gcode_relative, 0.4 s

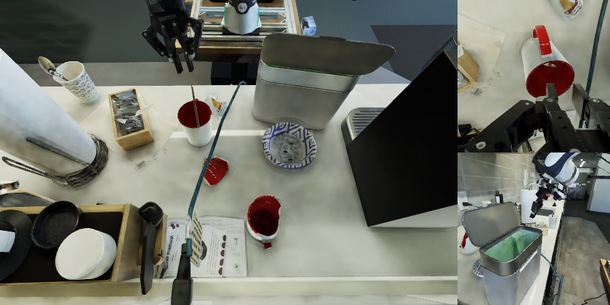R 579 -125 207, 33 19 -92, -1 98 19, 25. Camera 982 5 557, -46 -3 -89, -6 100 0

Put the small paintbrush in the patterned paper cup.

G91 G1 X8.2 Y6.9 Z-32.2 A-2.4 B0.8 C1.3 S29.8
